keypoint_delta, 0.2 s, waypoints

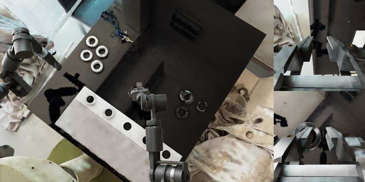R 11 1184 237, -5 94 34, 99 1 11, 28. L -425 1089 347, 2 100 -6, 82 -4 -57, 29. Camera 1202, 0 98 19, 100 0 0

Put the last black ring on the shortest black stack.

R500501500504499500494499499 L500500500504500497496500503
